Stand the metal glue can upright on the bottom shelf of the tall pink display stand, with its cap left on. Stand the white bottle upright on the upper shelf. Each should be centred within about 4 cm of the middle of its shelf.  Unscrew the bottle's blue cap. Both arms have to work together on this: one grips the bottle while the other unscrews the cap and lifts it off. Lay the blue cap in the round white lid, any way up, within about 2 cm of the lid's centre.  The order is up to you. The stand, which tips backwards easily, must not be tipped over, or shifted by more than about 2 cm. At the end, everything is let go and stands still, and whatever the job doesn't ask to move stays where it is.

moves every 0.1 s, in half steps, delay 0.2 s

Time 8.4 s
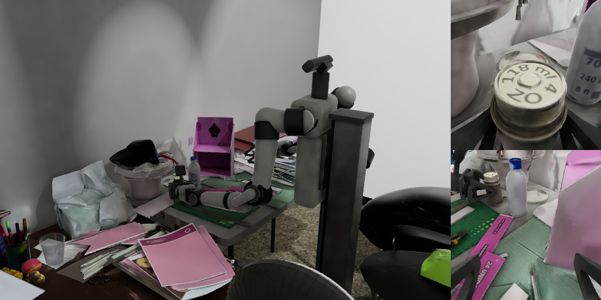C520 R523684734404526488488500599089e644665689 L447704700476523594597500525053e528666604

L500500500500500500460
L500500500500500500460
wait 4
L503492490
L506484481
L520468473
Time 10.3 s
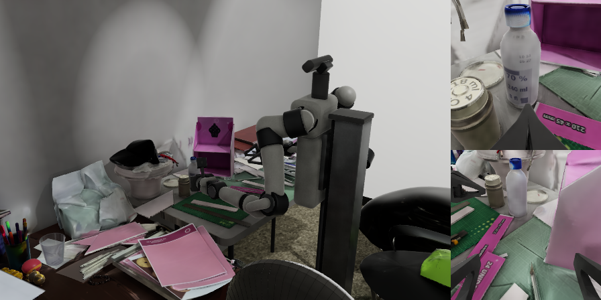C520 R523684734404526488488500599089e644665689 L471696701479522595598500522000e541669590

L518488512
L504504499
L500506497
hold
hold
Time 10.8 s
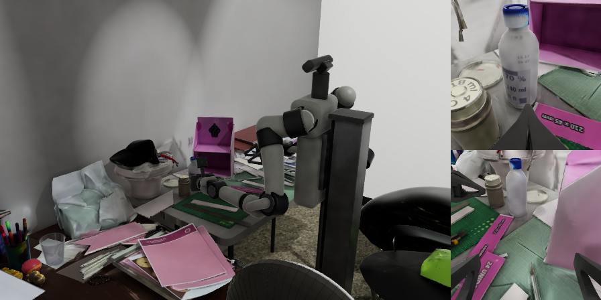C520 R523684734404526488488500599089e644665689 L470695701479522595598500522000e541668590

L499502486501500502532
L500504473501500502532
L492506451500498500540
L489504444502498499540
L492502459502498499534
L489506478502496499536
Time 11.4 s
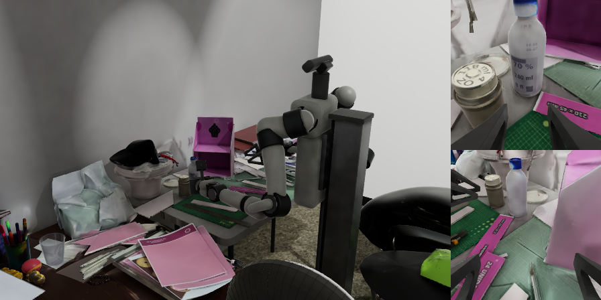C520 R523684734404526488488500599089e644665689 L468696693476523594597501525054e542668587

L478502486502494499523
L472504485502492499511
L473506487502494499500
L479500491504494499500
L481494494
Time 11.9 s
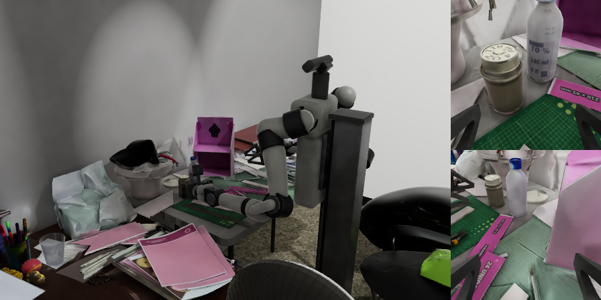C520 R523684734404526488488500599089e644665689 L465699688473524593596501528089e544668585

L485496496
L484498494502496499500
L481498494
L482496496503496500500
L485498496
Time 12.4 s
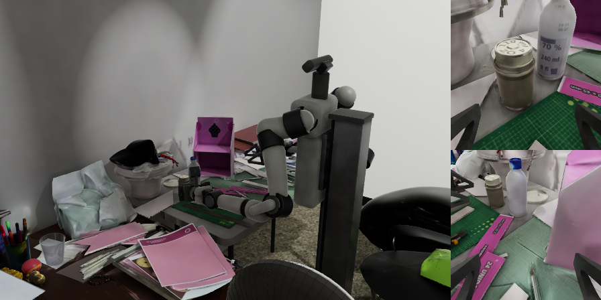C520 R523684734404526488488500599089e644665689 L462700686470523593595500531089e543668586

L489494498
L492492499
L493492500
L493494500
L494494502
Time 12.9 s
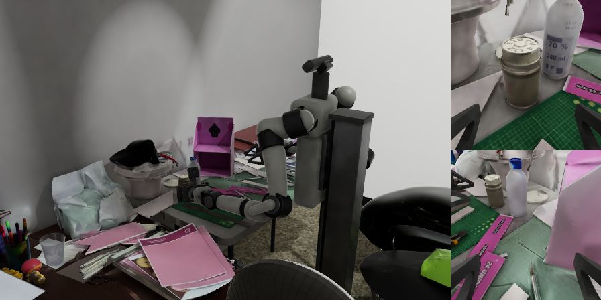C520 R523684734404526488488500599089e644665689 L460700686469523592595500532089e543668586

L496494501
hold
hold
hold
hold
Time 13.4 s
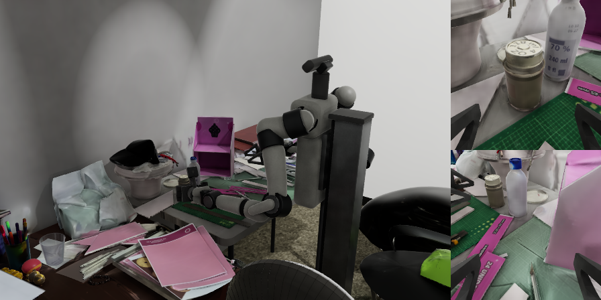C520 R523684734404526488488500599089e644665689 L459700686468522592595500532089e542668588

L492504516499498498500
L485508530
L481510548
L483514552
L484510543
L487504537
L489504530
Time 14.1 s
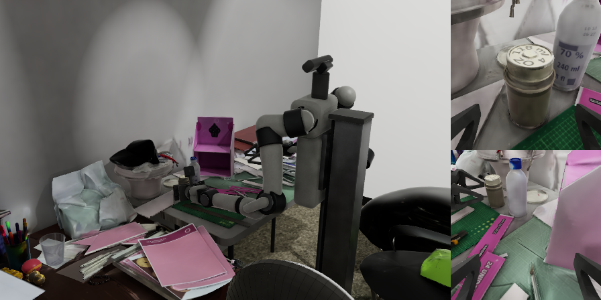C520 R523684734404526488488500599089e644665689 L455702694468523592594499533089e538669594

L494508526
L496506522
L497506520
L499504516
L499506513
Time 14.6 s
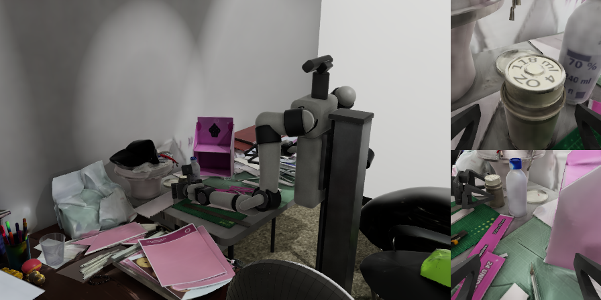C520 R523684734404526488488500599089e644665689 L452703700467522592594499534089e535669600

L499506516
L499508516
L499504513
L502502506498500501460
L504504502498500501460
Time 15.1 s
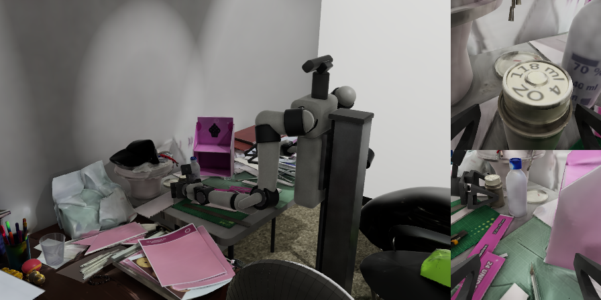C520 R523684734404526488488500599089e644665689 L451704702467522592594499534089e534669603

L504504502498500501460
L504504502498500501460
L504504502498500501460
L504504502498500501460
L504502502498500501460
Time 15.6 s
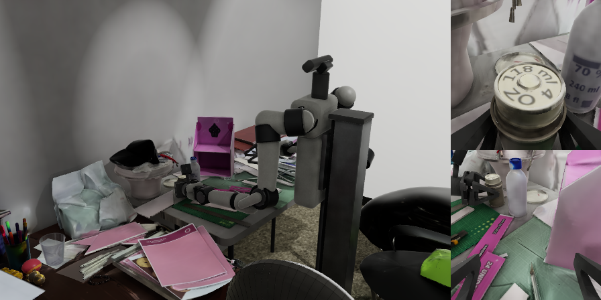C520 R523684734404526488488500599089e644665689 L451703703467522592594499534053e534669604

L504502502
hold
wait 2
L505494489
L508486480499502498490
L519468469
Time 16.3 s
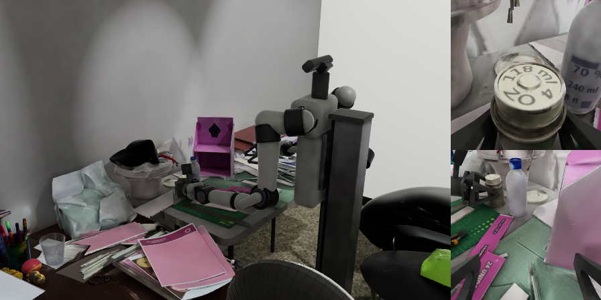C520 R523684734404526488488500599089e644665689 L452703703467523592594500534053e535669602

L529454465503504500490
L547466483503506500490
L561484503502506499490
L565490515502506499490
L567488528503506500490
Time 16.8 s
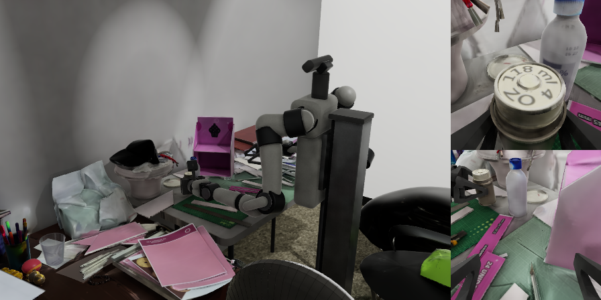C520 R523684734404526488488500599089e644665689 L462698699471524593595500530053e539669594

L558488532501504502490
L557488538501506502490
L548488547501506502490
L538488556501504502490
L533484563503504500490
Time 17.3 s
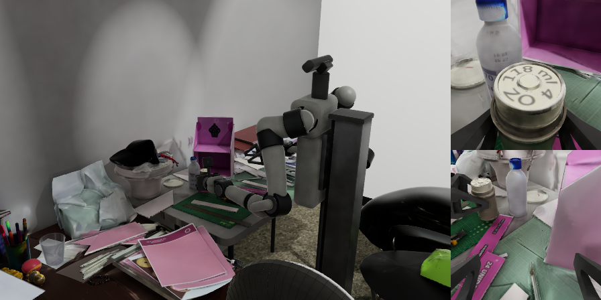C520 R523684734404526488488500599089e644665689 L478698708477524594597500524053e544671594

L519484568504504502490
L513488569
L514488574501502502490
L507484551
L499482553504502502490
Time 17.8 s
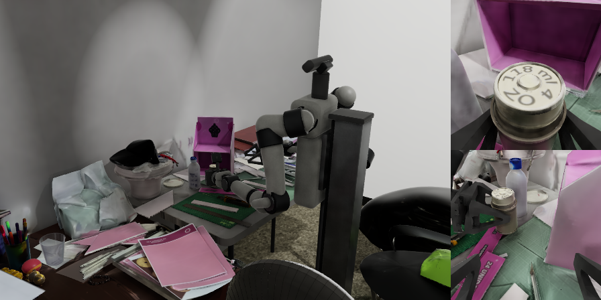C520 R523684734404526488488500599089e644665689 L487698724480524595598499520053e543672604

L500490562
L503488569504502502490
L496478562505502504490
L481480548
L481482538
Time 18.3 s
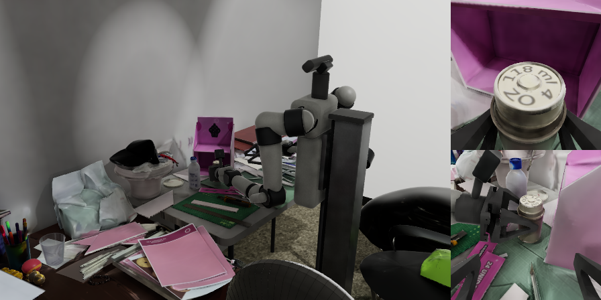C520 R523684734404526488488500599089e644665689 L489698737482524595598499519053e541672615

L486482532
L487484527
L490486520
L490486517
L489486515
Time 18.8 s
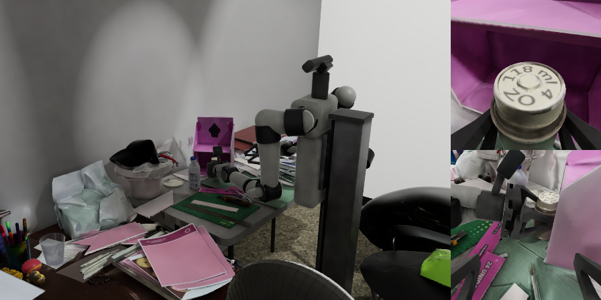C520 R523684734404526488488500599089e644665689 L487698744482524595598499519053e539670622

L488486518
L488486518
L487486517
L487484509
L489486505
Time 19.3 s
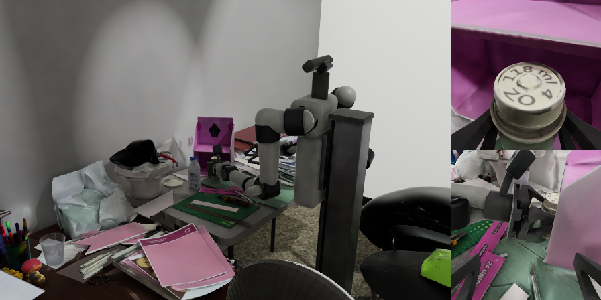C520 R523684734404526488488500599089e644665689 L487698747482524595598499518053e538669625

L491488501
L491486501
L491488501
L491488501
L494490502
L494492502
L496496501
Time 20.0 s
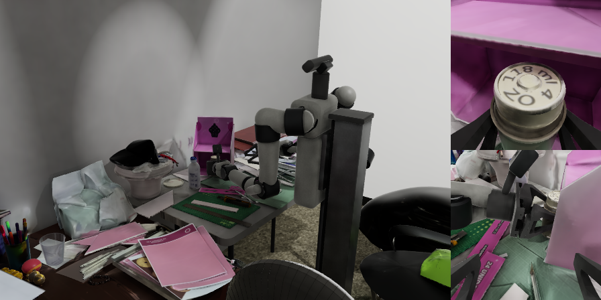C520 R523684734404526488488500599089e644665689 L486697748482524596598500518053e538669626

L497496500
L498500501
L498500501
L497500507
L495502513
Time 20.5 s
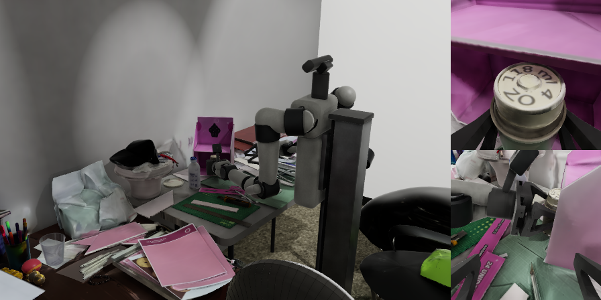C520 R523684734404526488488500599089e644665689 L486696748482523596598500518053e537669626

L490502524
L489502530
L492500530
L496498522
L496502515
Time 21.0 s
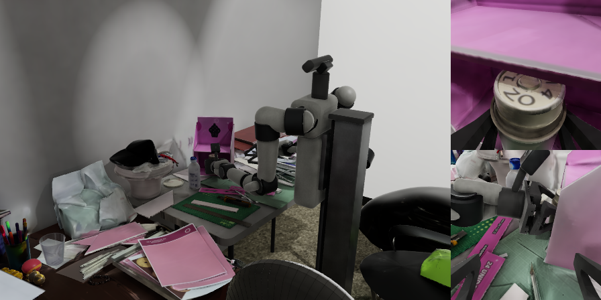C520 R523684734404526488488500599089e644665689 L484697753481523596598500519053e536667631

L497508512
L499512513
L499508513
L501508509
L501510504
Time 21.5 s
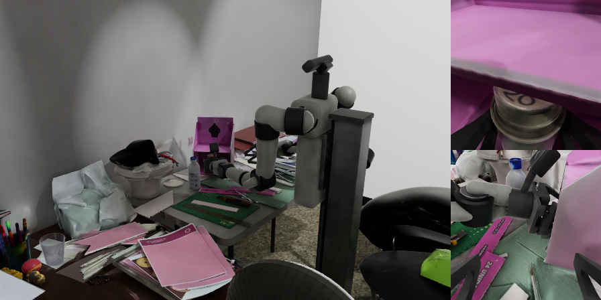C520 R523684734404526488488500599089e644665689 L482698756481523595598500520053e535665635

L504510502
L503506500
L503504500
L503504500
L503504500
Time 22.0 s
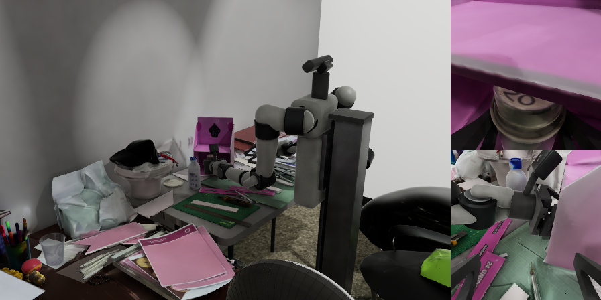C520 R523684734404526488488500599089e644665689 L482699756481523595598500520053e535665637

L503504500
L503504500
L503502500
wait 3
L502502499499500498520
L503502500499500498520
L503502500500500500519
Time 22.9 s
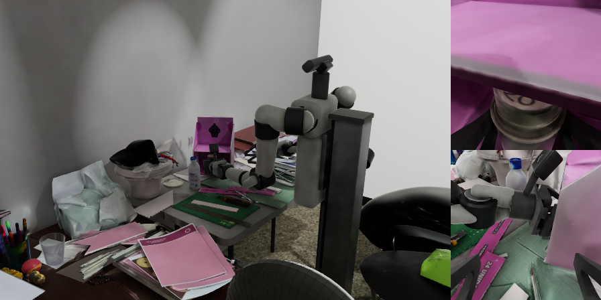C520 R523684734404526488488500599089e644665689 L482699757481523596598500519053e535665637

hold
hold
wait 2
L501500484
L505500469
L510502446
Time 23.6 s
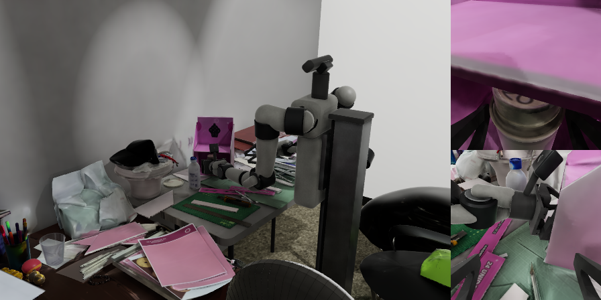C520 R523684734404526488488500599089e644665689 L482698756481522596598500519071e535666634

L520512429
L521512436
Re508490514 L524510438
Re510490517 L531504433
L535500428
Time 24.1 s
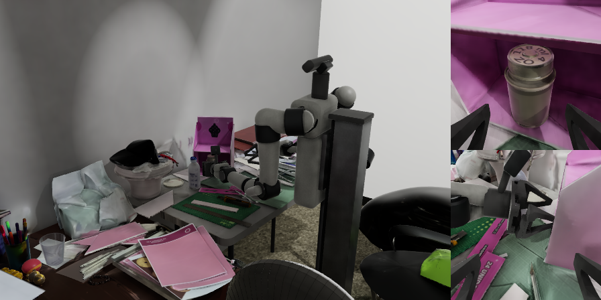C520 R523684734404526488488500599089e644665690 L485697743480522596598501520071e539670621

L532502425495510496500
L532494428493518497500
L518492457497514500500
Re509490516 L505488469496520501500
Re508488519 L506480471490534500500
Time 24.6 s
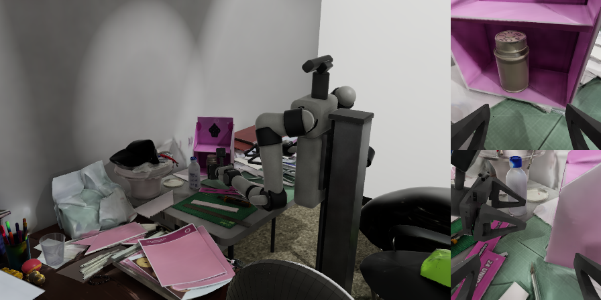C520 R523684734404526488488500599089e645663692 L491694727488524596599503512071e540671605

L493464463489540505500
L487454468493538507500
R486502488500504500500 L497460468491540504500
R474506477500508500500 L495464462490540503500
R459508463500512500500e488502514 L487460465491534504500
